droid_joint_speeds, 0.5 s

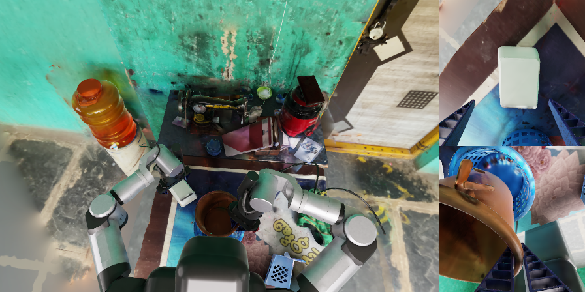R joints -94 -71 64 -119 -118 79 15, 254 -85 263, -14 25 -96, -56 -82 -13, 14. L joints -79 49 -62 -73 80 87 6, 468 184 123, 7 5 -100, 66 -75 1, 103. Camera 25 -50 1274, 50 3 -87, 4 -100 -1

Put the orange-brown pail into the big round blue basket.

[0.24, 0.07, 0.20, -0.08, 0.35, -0.25, -0.01, 1.00, 0.00, 0.00, 0.00, 0.00, 0.00, 0.00, 0.00, 0.00]
